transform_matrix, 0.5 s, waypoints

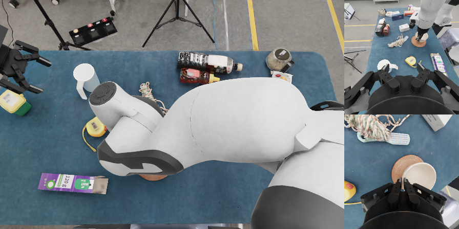R 333 109 68, -15 -17 -97, -56 -79 22, 6. L 494 395 247, -2 -64 -77, -100 2 1, 84. Camera 160 0 844, 36 1 -93, 5 -100 1
right matrix: 0.811 -0.565 -0.150 0.333 -0.584 -0.795 -0.165 0.109 -0.026 0.222 -0.975 0.068; gripper: 0.006
left matrix: -0.005 -1.000 -0.018 0.494 -0.769 0.015 -0.639 0.395 0.639 0.011 -0.769 0.247; gripper: 0.084

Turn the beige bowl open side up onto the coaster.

right matrix: 0.807 -0.575 -0.135 0.340 -0.591 -0.787 -0.180 0.114 -0.003 0.225 -0.974 0.059; gripper: 0.004
left gripper: 0.085
